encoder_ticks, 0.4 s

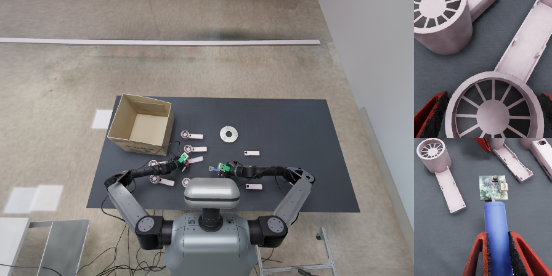R joints 13 130 -41 -46 -48 24, 316 -75 126, 20 68 -71, 96 -29 -1, 19. L joints -6 131 -59 58 50 -41, 403 163 24, 41 -42 -81, -71 -71 1, 77. Camera 73 28 1246, 39 -2 -92, -1 -100 2
2199,3531,1586,1522,1503,2323,19,1975,3541,1380,2709,2623,1578,77

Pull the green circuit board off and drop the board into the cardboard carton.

2199,3531,1586,1522,1503,2323,0,1883,3502,1445,2582,2628,1657,78
